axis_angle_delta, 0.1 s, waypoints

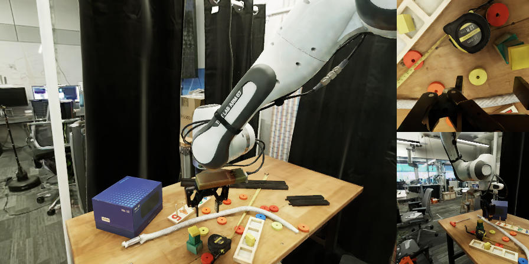R 542 18 109, 2 -1 -100, 46 89 0, 60. Camera 123 463 531, 69 -68 -25, -70 -71 -1

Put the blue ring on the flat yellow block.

position: -2.4 -6.3 -0.7; rotation: 0.07 0.09 -0.99 13.0; gripper: 6.0
